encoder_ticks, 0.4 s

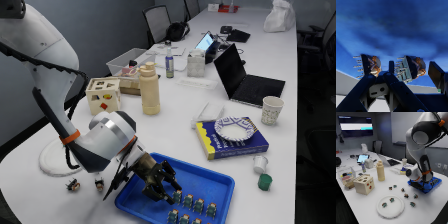R joints 34 57 -38 -128 -54 156 150, 423 -218 24, -8 -78 -62, 100 -3 -8, 54. Camera 20 -385 641, 76 34 -56, 38 -92 -4
2433,2702,1611,594,1437,3823,3750,54

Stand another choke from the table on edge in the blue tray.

2457,2555,1607,530,1480,3749,3677,53
